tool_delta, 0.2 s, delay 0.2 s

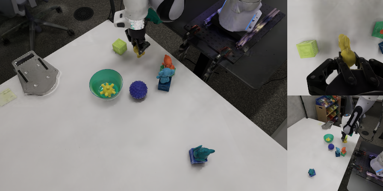R -32 715 594, 0 100 1, 70 1 -72, 34. Camera 826, -1 90 44, 100 1 0

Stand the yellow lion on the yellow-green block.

R493465497500500500467
